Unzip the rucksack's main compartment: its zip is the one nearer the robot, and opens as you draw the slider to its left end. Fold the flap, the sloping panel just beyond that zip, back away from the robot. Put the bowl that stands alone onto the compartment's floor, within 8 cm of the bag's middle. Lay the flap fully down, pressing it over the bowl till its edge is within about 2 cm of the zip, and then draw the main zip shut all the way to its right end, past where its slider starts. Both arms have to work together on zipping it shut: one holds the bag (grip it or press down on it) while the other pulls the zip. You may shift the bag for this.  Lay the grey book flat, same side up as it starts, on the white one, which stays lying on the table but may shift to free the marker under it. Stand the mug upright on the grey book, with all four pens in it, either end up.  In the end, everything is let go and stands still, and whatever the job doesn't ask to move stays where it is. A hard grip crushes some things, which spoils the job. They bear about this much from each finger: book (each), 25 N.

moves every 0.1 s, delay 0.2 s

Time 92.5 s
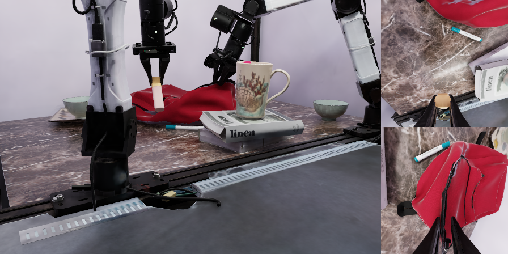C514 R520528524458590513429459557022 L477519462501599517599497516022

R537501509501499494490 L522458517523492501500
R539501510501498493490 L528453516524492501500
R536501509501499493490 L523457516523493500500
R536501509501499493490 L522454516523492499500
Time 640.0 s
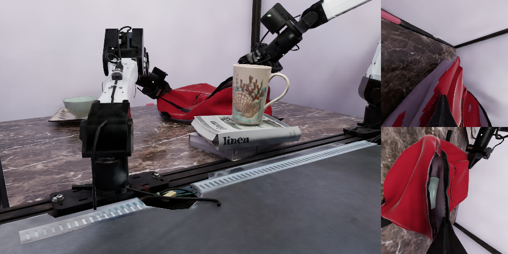C514 R544523526443564551457424548001 L478540566556536575549413506000

R497484501505499504499 L508503498
R497484501505499504499 L508504498
R497484501505499504499 L508504498
R496486502504499504499 L508504498
R495488502504499503499 L508504497
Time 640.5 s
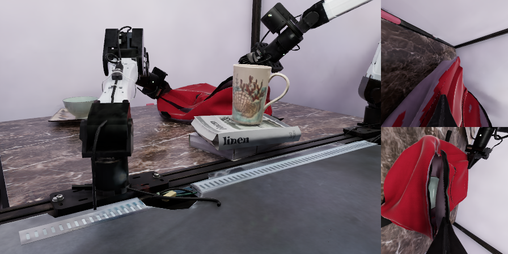C514 R545522526442563551458423547001 L478540566556536575549413506000

R495491503503499503499 L508504497
R495492503503499503499 L508504497
R495492503502499503499 L508504497
R495493502502500503499 L509504497
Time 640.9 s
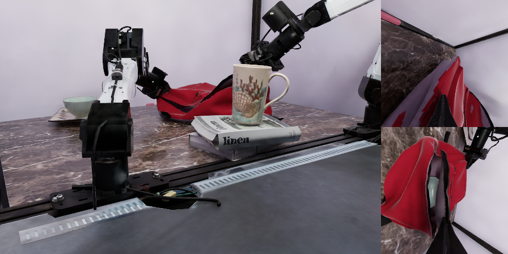C514 R545521526442562552458422546001 L478539566555536575549413506000

R495494501 L510505497499503499500
R496495501 L510505496498503499500
R496495501 L510505496498503499500
R497496501 L511506496498503499500
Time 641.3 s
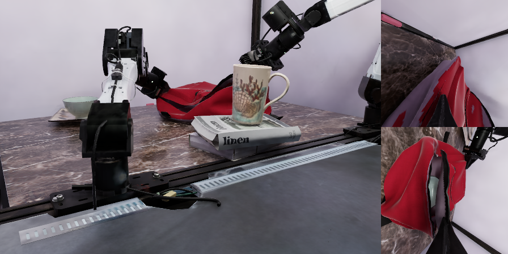C514 R544520527441561553457421544001 L477539567555536576549413506000

R497496500 L512505495498503499500
R497497500 L512505495498504499500
R498498500 L512506495498504498500
R498498500 L512505494497504498500
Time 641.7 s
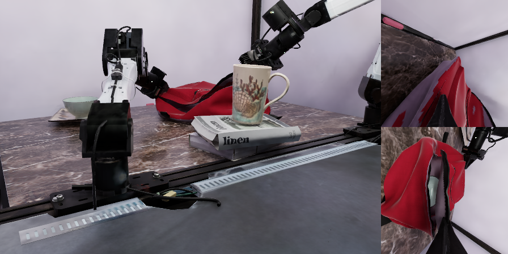C514 R544519527441560553458420543001 L477539567554535576549413506000

L513505494497504498500
L511506494497504498500
L511505494497504498500
L511505494497504498500
L512505494497504498500
L512505494498504498500
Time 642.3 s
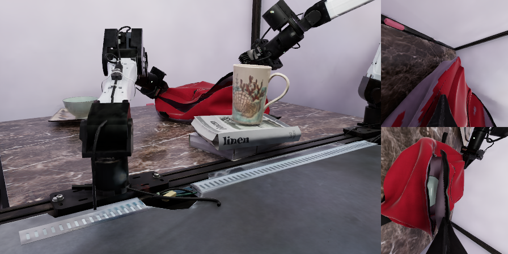C514 R544519527440560554459420543001 L476539567554536577549413506000

L512505494497504498500
L511505494497504498500
L511504494497504498500
L511504494497504498500
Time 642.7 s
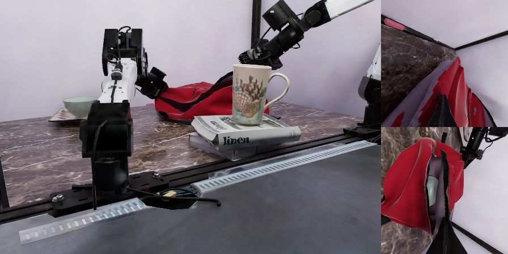C514 R544519527440559554460420544001 L476539567554535577549413505000

L509504495497504498500
L508504496497504498500
R501503499 L506504497497504498500
R503505498 L504504498497504498500
R504508498 L506504498498504498500
R506510497 L508504497498504498500
R507513496 L508503496498504499500
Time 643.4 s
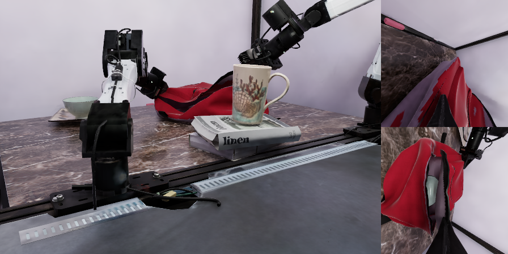C514 R543519527440559554461420545001 L476540567554536576549413506000

R508515495 L508503496498504499500
R509517495 L508503496498504499500
R509518494 L508503496499504499500
R510520494499499497499 L508503496499504499500
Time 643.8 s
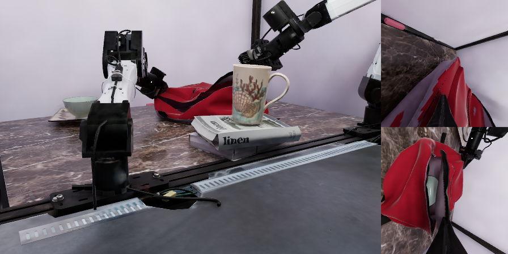C514 R544519527439558554462419544001 L476540567554536576549413507000

R511521494498499497499 L508503496499504499500
R510520494498499496514 L508504496499504499500
R510519494498499496513 L508504496499504499500
R510520494497499495511 L508503496499504499500
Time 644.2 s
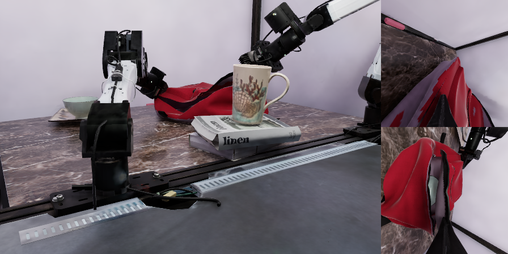C514 R544520526438556555463417542003 L476540567554536576549413507000

R516527494495499491500 L508504496499504499500
R519532495494500489500 L508503496499504499500
R520534494494500488500 L508503496499504499500
R522532492494500488500 L508503496499504499500
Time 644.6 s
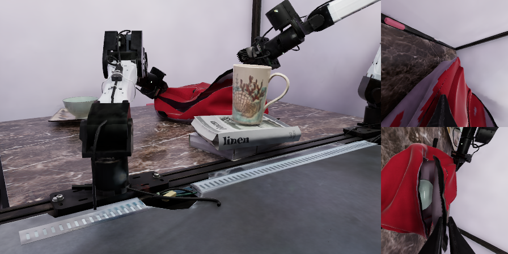C514 R541516526434550556468414540013 L476540567554536576549413507000

R523527490494500489500 L508503496499504499500
R522517488495500491500 L508503496499504499500
R520510487495500493500 L508503496499504499500
R519506488492500490500 L508503496499504499500
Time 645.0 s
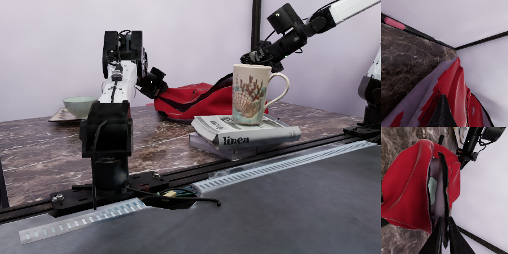C514 R545519525436553555465416541013 L476540567554536576549413507000

R519504492490500486500 L508503496499504499500
R516498496485499481500 L508503496499504499500
R512488499481498480500 L508502496499504499500
R511490502477498477500 L507502497499504499500
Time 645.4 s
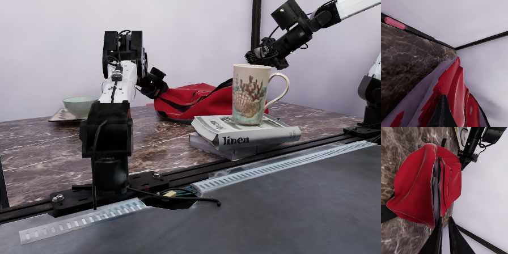C514 R547515522437558552461419543013 L476540567554536576549413507000

R514501503475497472500 L508502497499504499500
R512516502475497470500 L507502497499504499500
R511523501477496471500 L507502497499504499500
R511527500480496473500 L507502497499504499500
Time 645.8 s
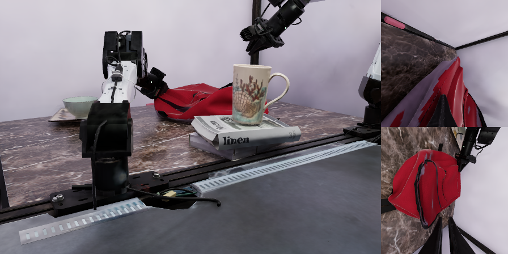C514 R543503527443571542453430554013 L476540567554537576549413507000

R512525499482496476500 L507502497500504499500
R513520498485497480500 L507502497500504499500
R513517497487498483500 L507502497500504499500
R513516497488498484500 L507502497500504499500
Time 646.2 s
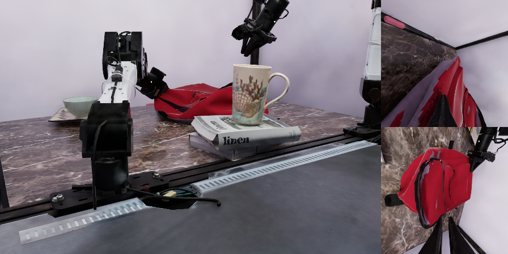C514 R540506530454583531442446561013 L476540567555537575549413507000

R512515498489498485500 L507502497500504499500
R511515500489498485500 L507502497500504499500
R512515499490499486500 L507502497500504499500
R514514497491499487500 L507502497500504499500
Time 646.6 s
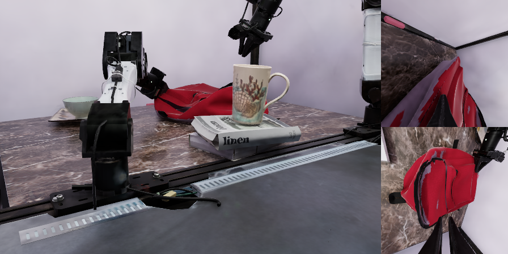C514 R539506532459587526438452562013 L476540567555537575549413507000

R516514494492499489500 L507502497500503499500
R517513494492499490500 L508502497500504499500
R516512494493500491500 L507502497500504499500
R515512495493500491500 L507502497500503499500
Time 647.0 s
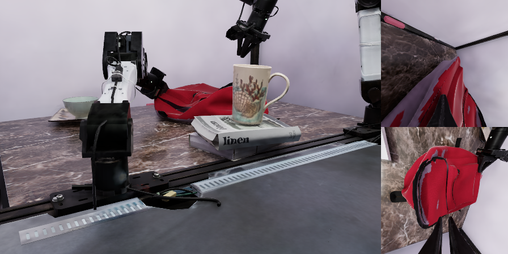C514 R539507532461589524436455563013 L476540567555537575549413507000

R514511495494500491500 L507502497500503499500
R512509495495500493500 L507502497500503499500
R510506495497500494500 L507502497499503499500
R507503496498500497500 L507502497499503499500
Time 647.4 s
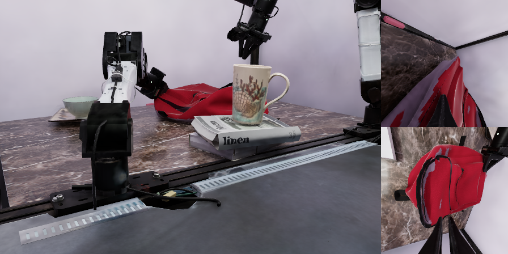C514 R541509531467592520434462565013 L476540567555536575549413507000

R504501498 L507502497499503499500
L507502497499503499500
L507502497499503499500
L507502497499503499500
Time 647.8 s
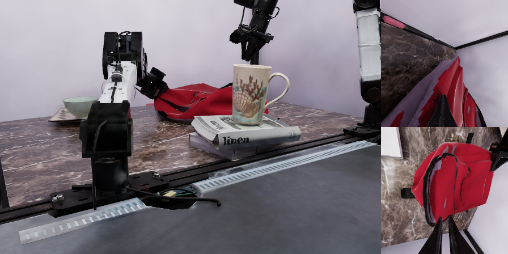C514 R543510531469593518433465565013 L476540567555536575549413507000

L507502497499503499500
R492500498497508503513 L507502497499503499500
R484500495494515505513 L507502497499503499500
R478501492492522507508 L507502497499503499500
R475503490490526508500 L507502497499503499500
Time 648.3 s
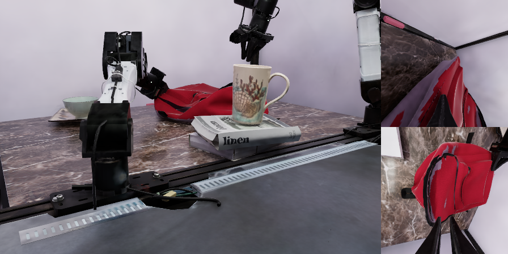C514 R541510531469593519438465570025 L476540567555536575549413507000

R474504485489528508500 L507502497499503499500
R472503485488529510500 L507502497499503499500
R471501487488530511500 L507502497499503499500
R471501488488530511500 L507502497499503499500
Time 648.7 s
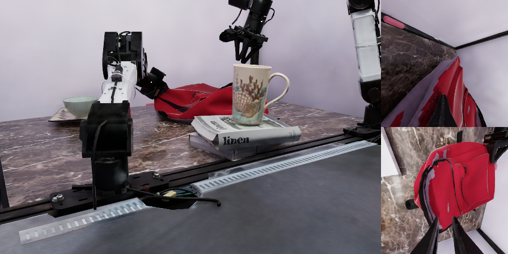C514 R536511528469593517456470584025 L476540567555536575549413507000

R470500488489530512500 L507502497499503499500
R469500487489530512500 L507502497499503499500
R468500488489530513500 L507502497499503499500
R467500490490531513500 L507502497499503499500
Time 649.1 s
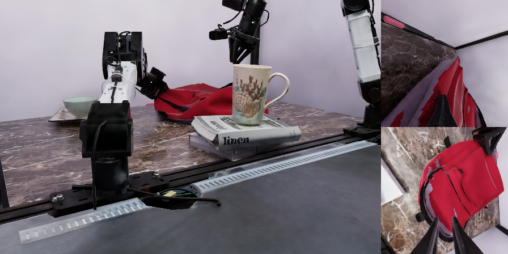C514 R531513525467593516482477596025 L476540567555536575549413507000

R466501492491531513500 L507502497499503499500
R466502493492531513500 L507502497499503499500
R467504494494532513500 L507502497499503499500
R468504496495533513500 L507502497499503499500
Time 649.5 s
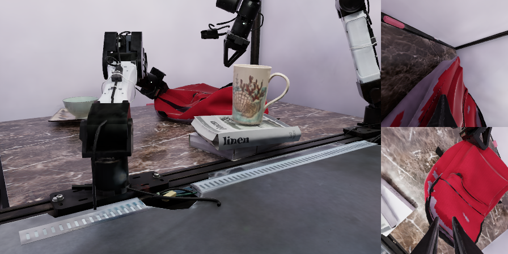C514 R524514522464592516510487599025 L476540567555536575549413507000

R468506497497533513500 L507502497499503499500
R469508497499534513500 L507502497499503499500
R470510496501534512500 L507502497499503499500
R471512496501535511500 L507502497499503499500
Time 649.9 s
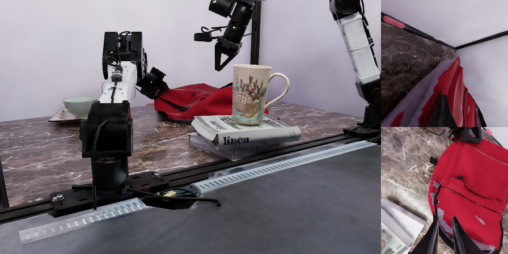C514 R517518519463591521537494593026 L476540567555536575549413507000

R471513495502535510500 L507502497499503499500
R471512496502535510500 L507502497499503499500
R467514495503533510500 L507502497499503499500
R466516495503531509500 L507502497499503499500
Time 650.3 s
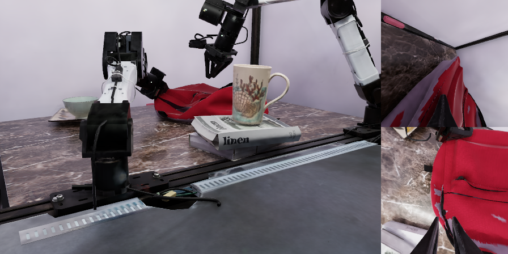C514 R509524516466589530562497578026 L476540567555536575549413507000

R476512497503524507500 L507502497499503499500
R484516499503516503500 L507502497499503499500
R491515501503509501500 L507502497499503499500
R489512502504505501500 L507502497499503499500
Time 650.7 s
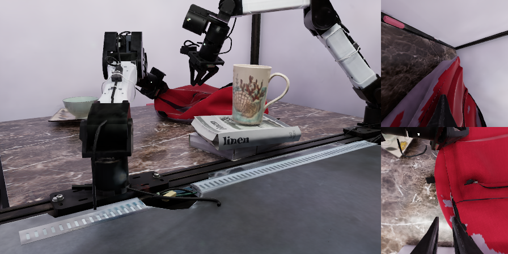C514 R500530514468587537578502563026 L476540567555536575549413507000

R490510501504503501500 L507502497499503499500
R491510502504503501500 L507502497499503499500
R492508502504503501500 L507502497499503499500
R491507502504503502500 L507502497499503499500
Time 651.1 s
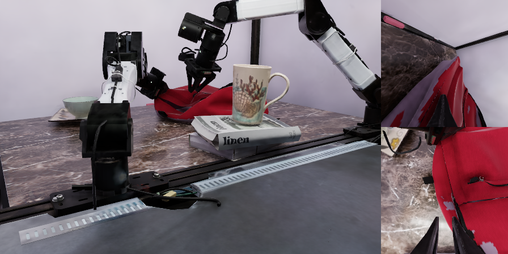C514 R498534515470588537579501561026 L476540567555536575549413507000

R491507503504504502500 L507502497499503499500
R492507503504504502500 L507502497499503499500
R491506504504504502500 L507502497499503499500
R491506504505504502500 L507502497499503499500
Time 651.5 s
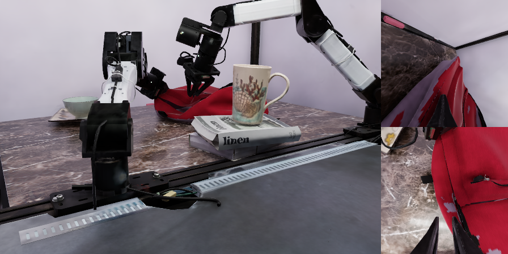C514 R497537515472588537580500561026 L476540567555536575549413507000

R492503504505503503500 L507502497499503499500
R494501504505503502500 L507502497499503499500
R495499503504503503500 L507502497499503499500
R496499503504503502500 L507502497499503499500
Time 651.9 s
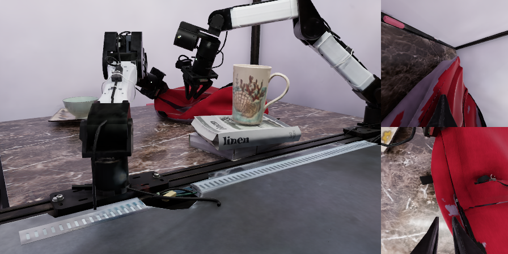C514 R496539515472588537580500560026 L476540567555536575549413507000

R496499503504503502500 L507502497499503499500
R496499503504503502500 L507502497499503499500
R496499502504502502500 L507502497499503499500
R496499501503501502500 L507502497499503499500
R496499499 L507502497499503499500
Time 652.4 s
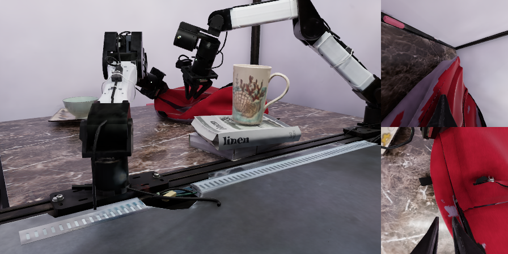C514 R496539516472588540581499558026 L476540567555536575549413507000

R498500497 L507502497499503499500
R499501497 L507502497499503499500
R500501498 L507502497499503499500
R501502500 L507502497499503499500
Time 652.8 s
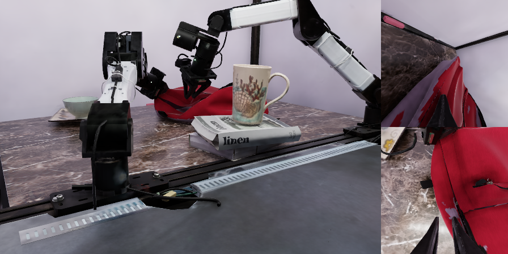C514 R495538516471586542581500558026 L476540567555536575549413507000

R501501500 L507502497499503499500
L507502497499503499500
L507502497499503499500
L507502497499503499500
L507502497499503499500
L507502497499503499500
R503504508507505499500 L506504497499503499500
R505507516514509498500 L505505497499503499500
R499516513518510498500 L504507498499503499500
R491522504518509498500 L504509499499503499500
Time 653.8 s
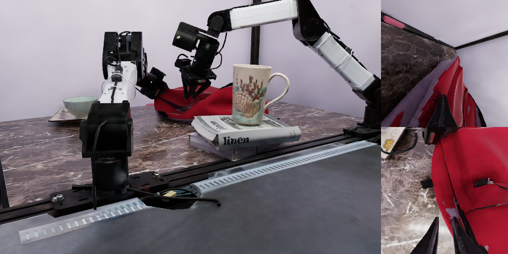C514 R495539517473585545583497556026 L476540567555536575549413507000

R489515499513506500500 L504509499499503499500
R488510500507503502500 L503509498
R492505505502500502500 L503509498
R493498509501500503500 L503509498
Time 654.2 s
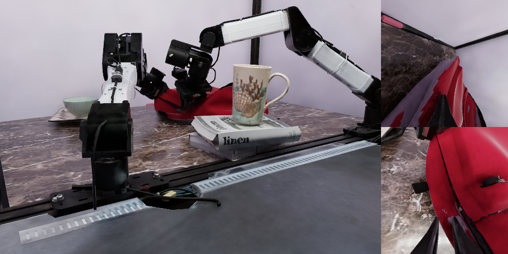C514 R493549516478579557585487551026 L476540568556535575548413505000

R494502512 L503508498
R497506513501501501500 L503508498
R499506513 L503509498
R502509513 L503509498
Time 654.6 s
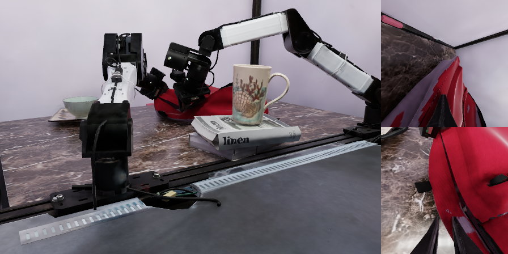C514 R490549517475578557585490551026 L476540568556535575548413505000

R503509513500501498500 L503509498
R503509512 L504509498
R503510512 L503509498
R503512512500500497500 L503509498
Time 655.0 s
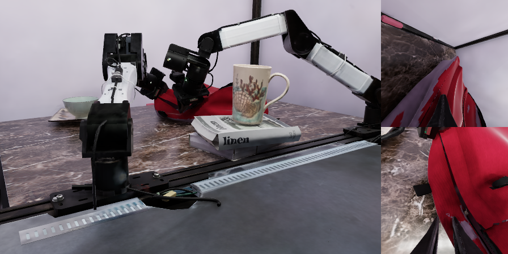C514 R490550518475578557586490550026 L476540568556535575548413505000

R504514512500500496500 L503508498
R504514512500500496500 L503508498
R503512512500500497500 L503508498
R503510511 L503508498
